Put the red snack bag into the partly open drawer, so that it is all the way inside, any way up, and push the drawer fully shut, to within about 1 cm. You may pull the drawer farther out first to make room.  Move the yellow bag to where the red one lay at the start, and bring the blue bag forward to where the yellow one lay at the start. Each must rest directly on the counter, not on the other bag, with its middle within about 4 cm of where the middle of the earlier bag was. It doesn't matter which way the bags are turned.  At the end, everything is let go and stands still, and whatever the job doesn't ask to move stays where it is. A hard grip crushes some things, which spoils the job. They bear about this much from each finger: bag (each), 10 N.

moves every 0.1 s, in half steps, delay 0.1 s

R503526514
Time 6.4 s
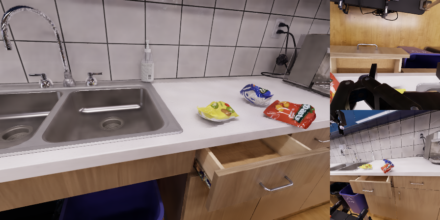C527 R580487310489599490408486464087e624421204

R507554527502502497500
R510578541
R512566535
R515568537503502495500
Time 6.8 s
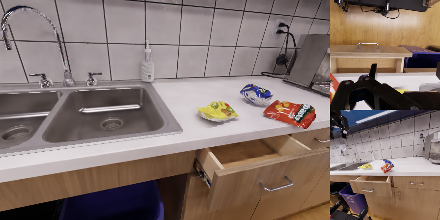C527 R580496313489599490407487465087e623419206

R519568542505502496500
R522578546506502494500
R519560535505500496500
R520564537503500495500
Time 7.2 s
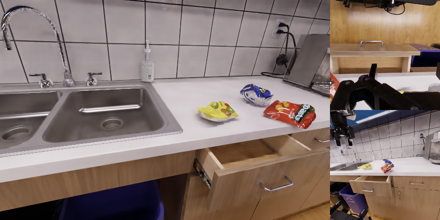C527 R581506319491599492406489467087e621417211

R519568542505500496500
R521578547506500494500
R520562537
R520566537
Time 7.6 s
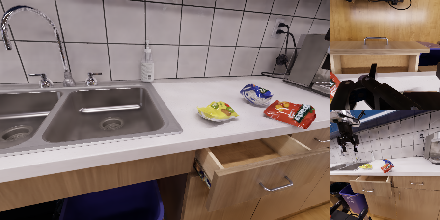C527 R582516324493600493406491468087e619416217

R519570542505500496500
R522580548505500496500
R520562537
R518566539503500495500
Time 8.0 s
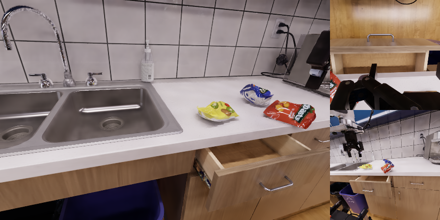C527 R583526329494600495405493470087e616414225

R518568544503500495500
R521580547506500494500
R520564537
R520568537
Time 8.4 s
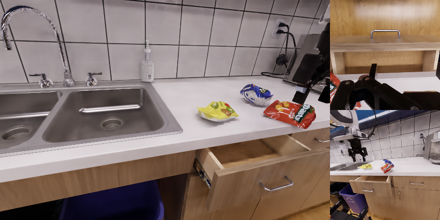C527 R585537334496600496405495470087e614413235

R519570542503500495500
R519578549503500495500
R517562541
R516566543503500495500
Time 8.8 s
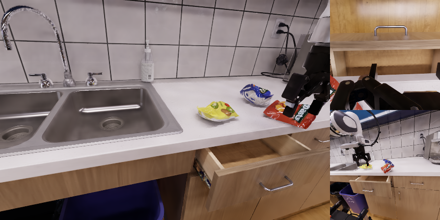C527 R586547338497600497404497471087e611414245

R514570546503500495500
R515580549505502496500
R514590546
R512598542
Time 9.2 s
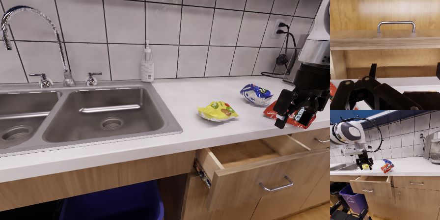C527 R587558342498600499404498472087e608416256

R510598538
R507596535
R506590529
R505580526
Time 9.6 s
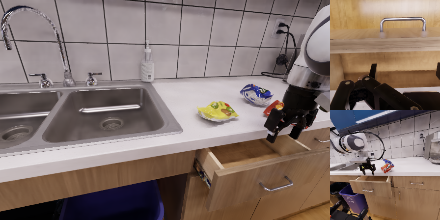C527 R588572345499600499404499472087e605421269

R503566523
R501554522
R502542520
R500532519
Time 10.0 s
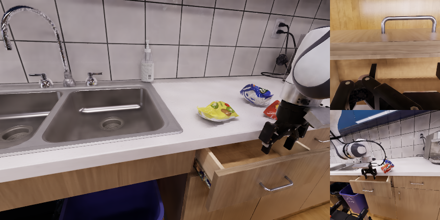C527 R588581346500600499404500472087e603425277

R500526516
R501522514
R499520513
R499520513
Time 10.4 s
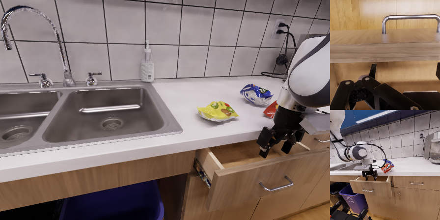C527 R589585346500600499404500472087e602427281

R499520513
R499514513
R498510511
R498506511
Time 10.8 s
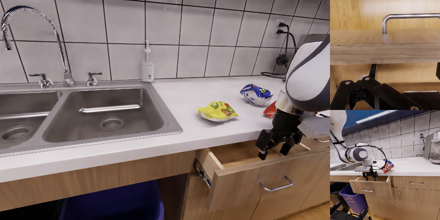C527 R589587346500600499404500472087e601429283

R498502511
R499502509
R499500506
hold
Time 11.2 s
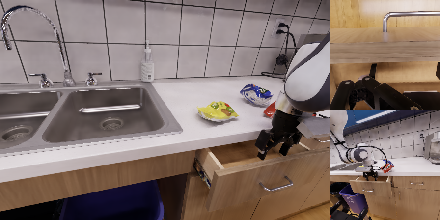C527 R589588348500600500404499472087e602429284

hold
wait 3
R506500478
R511500458
R522500429
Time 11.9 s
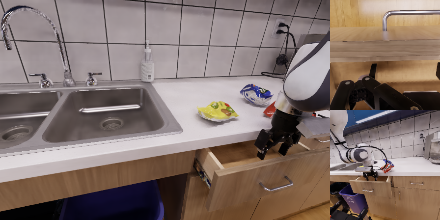C527 R589588347499600500404499472087e602429283

R528496407
R525492408
R529490394
R530490392
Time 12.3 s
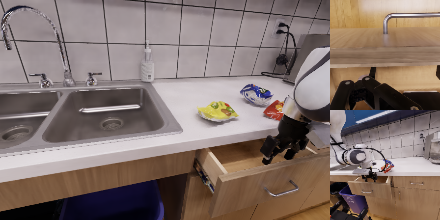C527 R591589340499600502404499472087e603428282

R528488395
R523488416
R520488424
R518488431
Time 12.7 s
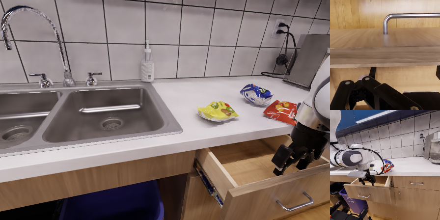C527 R594589331499600501404499472087e604426279

R517488438
R514488441
R514488445
R513488447
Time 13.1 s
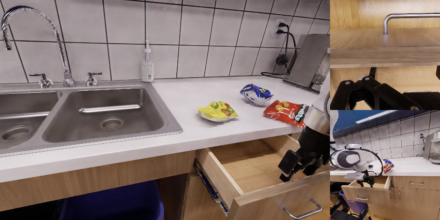C527 R595589327499600501404499472087e604425278

R512486449
R512486449
R513486452
R510486457
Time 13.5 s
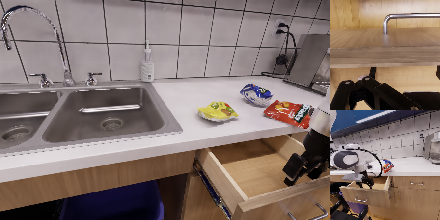C527 R596589324499600501404499472087e605424277

R508486463
R507486469
R506488471
R505488473
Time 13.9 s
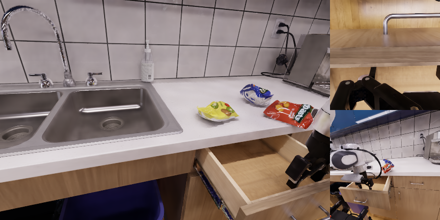C527 R596589322499600501404499472087e605424276

R506488475
R505490480
R504494486
R502496489
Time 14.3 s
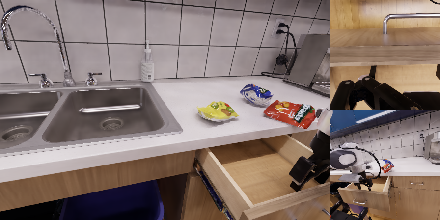C527 R597588320499600500404499472087e605423274

R501498494
hold
hold
hold
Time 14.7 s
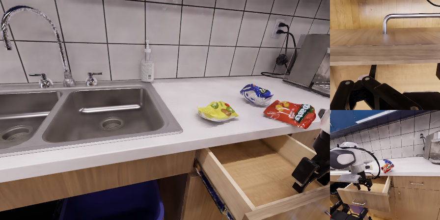C527 R597587319499600500404499472087e605422273

hold
hold
hold
R498502503
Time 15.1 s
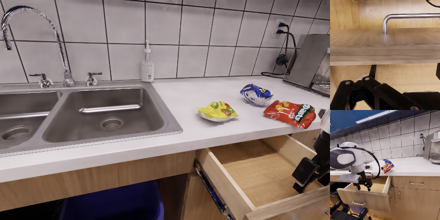C527 R597587319499600500404499472087e606421271

R495458516
R491414527
R491372541494492506500
R493346554492486514500
R498336566488480521500
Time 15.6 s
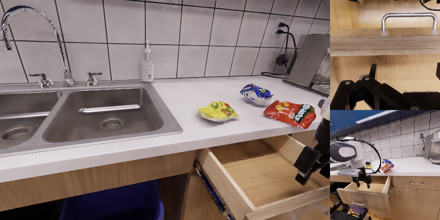C527 R596575321497600493405496470087e608418261

R505340573487476525500
R523364593485474528500
R537390613484474530500
R546430621484476527500
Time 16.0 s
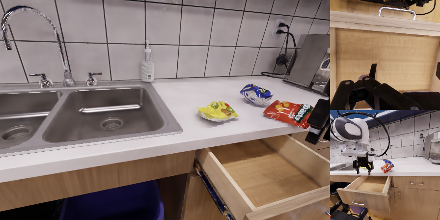C527 R597552329484597483411479459087e612414249

R551464624485480521500
R551494624487482518500
R539514598489488510500
R541520599489488510500
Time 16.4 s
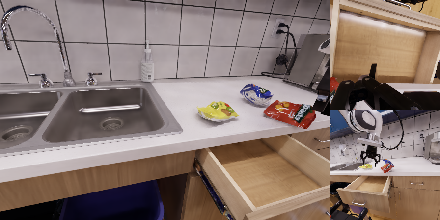C527 R602543342474593475419465453087e614416257

R544516601489488510500
R553510614489488514500
R547514596492492509500
R551516601492492509500
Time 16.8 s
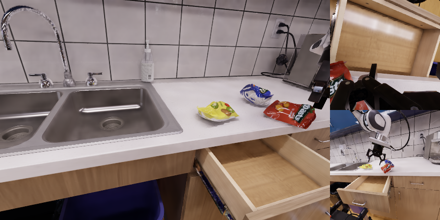C527 R606541352468589468426455450087e614421270

R552516604492490509500
R556514613490488513500
R549518597493490508500
R552524599493490508500
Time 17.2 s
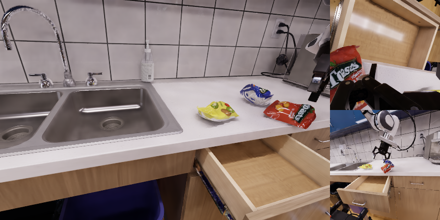C527 R611538362462585463433447448087e617427281

R555524603492490509500
R556520608491490511500
R549524597493492508500
R546530591494494506500
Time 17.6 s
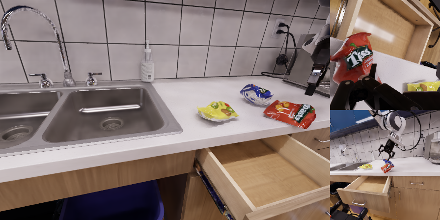C527 R616536371457580458441440446087e620436292

R539534582493494503500
R535532577493494503500
R534534572495496501500
R531536565497496501500
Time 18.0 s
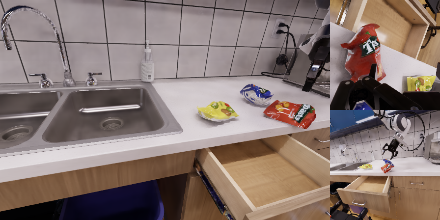C527 R619534378454576454447435446087e624446300

R529538557
R525538552498498496500
R523538547
R523538547498500496500
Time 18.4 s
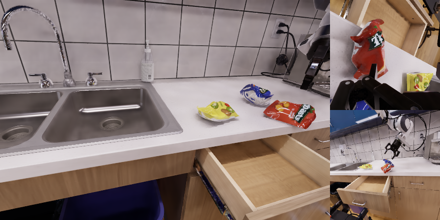C527 R621534382453574452450432446087e627454305

R522538546
R520540540
R516542535500502493500
R513542529500504493500
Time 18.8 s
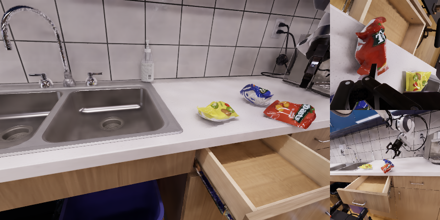C527 R623533385452572451453431445087e629459308

R510542527499504490500
R510542522499504490500
R510542522499504490500
R509538520499504490500
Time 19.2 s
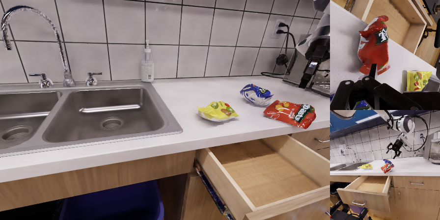C527 R623535386452573451453431445087e629462309

R510530515499504490500
R507518511500502493500
R507508509501502494500
R507500504
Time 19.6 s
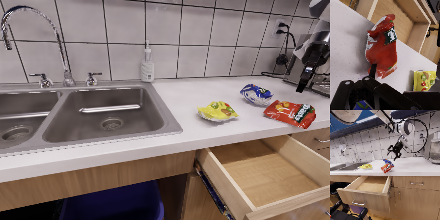C527 R624539388453573451450432447087e630466310

R504498500
R502498497
R500498496
R499498495
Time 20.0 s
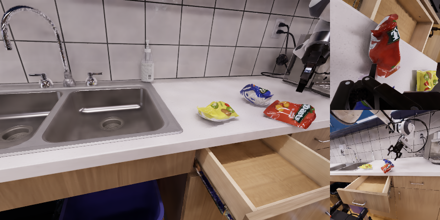C527 R624539389454574452449433446087e630466311

R499498495
R499498495
R499498495
R499498495
R499498495
R499498495
R500498496
hold
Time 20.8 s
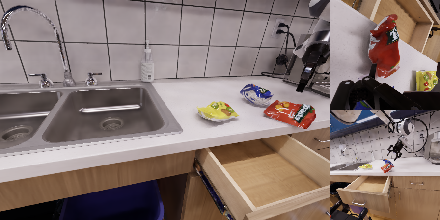C527 R624539388454574451449433447087e629466310

hold
hold
hold
hold
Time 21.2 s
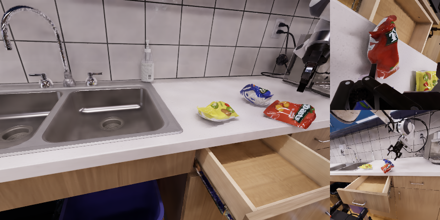C527 R624539388454574451448433447087e629465310

hold
R499530497500500500489
R501558494500500500489
R499574490500500500491
R495574485
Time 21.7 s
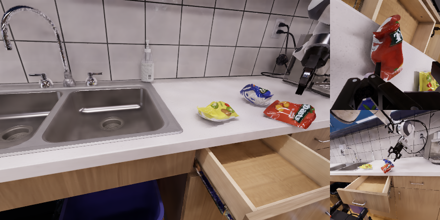C527 R624544388454574452448433447076e629465310

R491564483
R490552485
R492538486
R491526488
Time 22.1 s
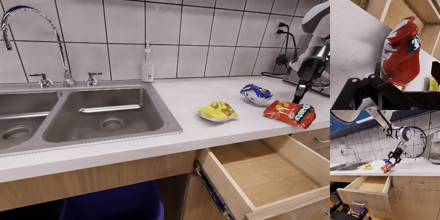C527 R623554386454574452448433447076e628465310

R491518488
R491512488
R491512488
R492512490
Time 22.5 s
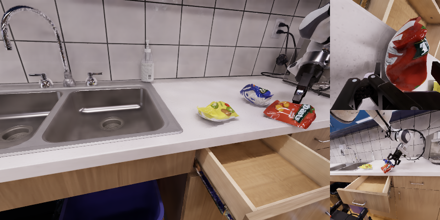C527 R622557384454574452448433447076e627464310

R492512490
R493508491
R494504494
R497500498
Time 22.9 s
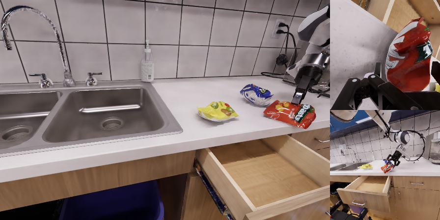C527 R621559383454574451448433447076e627463310

hold
hold
hold
hold
